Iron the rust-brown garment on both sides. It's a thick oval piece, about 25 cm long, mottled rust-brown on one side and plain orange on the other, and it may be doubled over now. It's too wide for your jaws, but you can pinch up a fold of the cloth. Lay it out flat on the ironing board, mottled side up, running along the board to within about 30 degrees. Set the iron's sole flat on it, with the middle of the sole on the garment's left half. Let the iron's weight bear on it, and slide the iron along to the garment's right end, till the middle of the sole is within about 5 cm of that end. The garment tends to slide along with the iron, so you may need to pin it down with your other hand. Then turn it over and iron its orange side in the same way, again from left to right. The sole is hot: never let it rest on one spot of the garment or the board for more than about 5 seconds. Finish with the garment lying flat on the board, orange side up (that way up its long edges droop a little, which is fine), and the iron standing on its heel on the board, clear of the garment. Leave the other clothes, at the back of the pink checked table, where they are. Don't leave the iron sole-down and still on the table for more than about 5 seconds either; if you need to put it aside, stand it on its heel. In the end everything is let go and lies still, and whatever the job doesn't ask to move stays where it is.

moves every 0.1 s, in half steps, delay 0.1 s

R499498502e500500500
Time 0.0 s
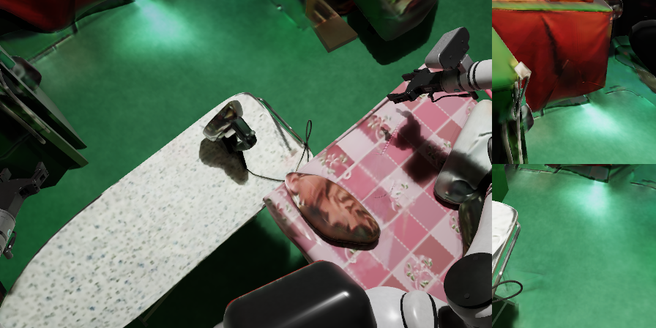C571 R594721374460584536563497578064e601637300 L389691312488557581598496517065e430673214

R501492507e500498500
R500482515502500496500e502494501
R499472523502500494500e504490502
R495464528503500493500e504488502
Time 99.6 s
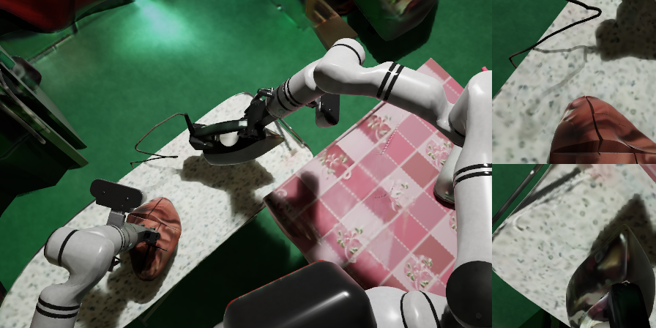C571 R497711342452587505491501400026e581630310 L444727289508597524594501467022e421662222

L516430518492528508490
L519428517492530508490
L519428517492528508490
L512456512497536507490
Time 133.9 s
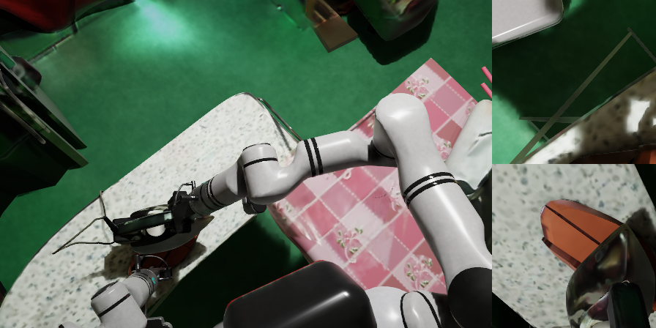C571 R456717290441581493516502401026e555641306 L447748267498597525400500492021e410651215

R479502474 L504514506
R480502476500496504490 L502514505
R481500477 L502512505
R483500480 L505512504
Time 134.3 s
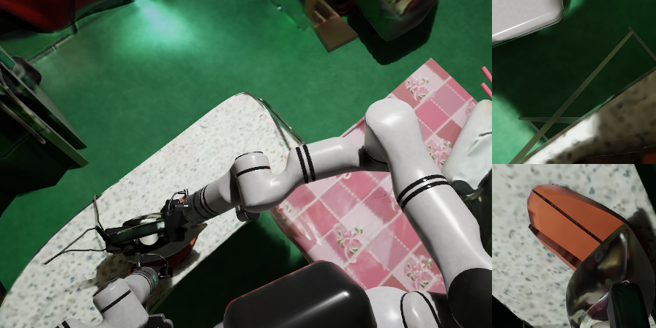C571 R453717286440580491518502402026e553642305 L447751268498597525400500492021e411652216

R484500480501496503490 L505510504
R485502483 L503510503
R489500489 L503506503
R491502496500498504490 L504504502
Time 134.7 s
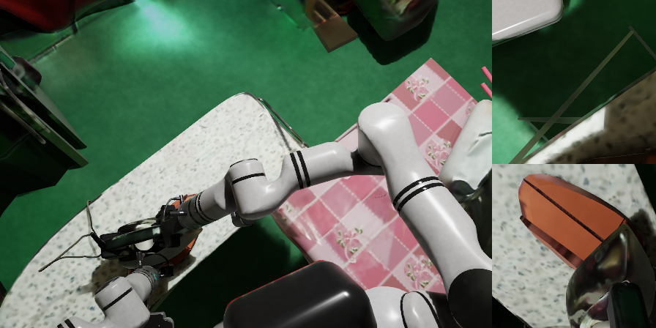C571 R450718283440579491519503402026e551643304 L447753269498597525400500492021e412653216

R491504501499498508490 L504502502
R490506502497498507490 L504502502
R492506503498498506490 L503504499
R491506501498500506490 L503504499
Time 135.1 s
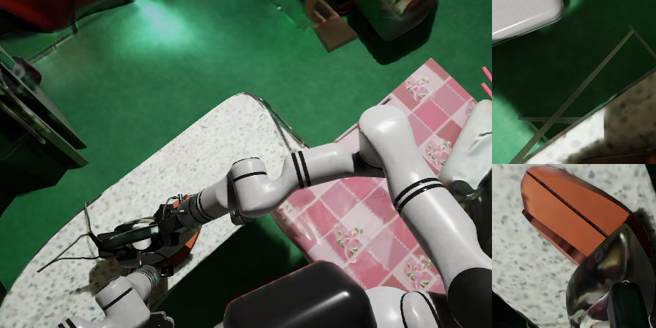C571 R449719284437577490520503402026e552645304 L447753269498597525400500492021e412653216

R492506499497500507490
R492506499500498506490 L503504499
R493504501500498506490 L503504499
R491504501497498507490 L503504499
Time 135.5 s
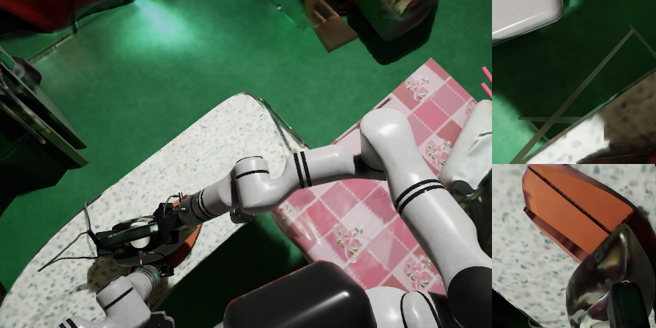C571 R448720285435575489521503402026e553647303 L447754269498597525400500493021e412654216

R491504501497500507490
R491504501498500506490
R492504499500498506490 L501504498
R491504501497500507490 L501504498
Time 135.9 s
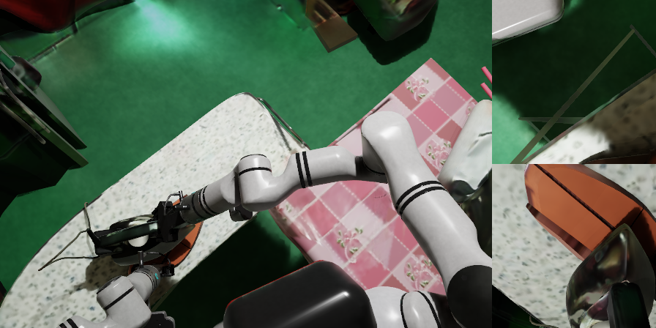C571 R447721286432573488521503402026e554649303 L447754269498597525400500493021e412654216

R494502498
R495498496
R496496494
R496496494
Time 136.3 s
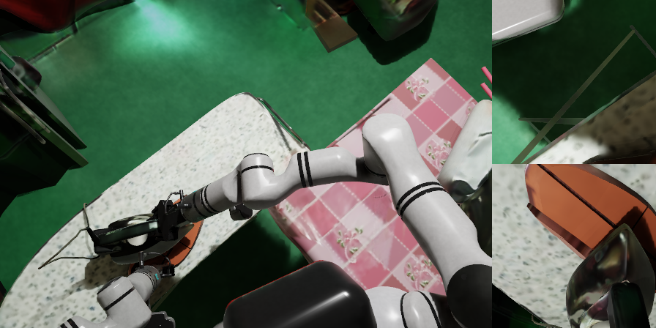C571 R447722287431571487520502402026e554650302 L447754269498597525400500493021e412654216

R496496494
R496496494
R496498494
R497500497
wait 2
